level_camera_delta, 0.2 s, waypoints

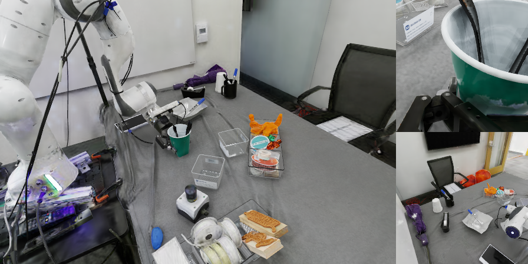R -107 574 718, 63 46 -62, -69 -2 -72, 74. Camera 611, -4 57 82, 100 7 0

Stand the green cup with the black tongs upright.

R509505505501497496499
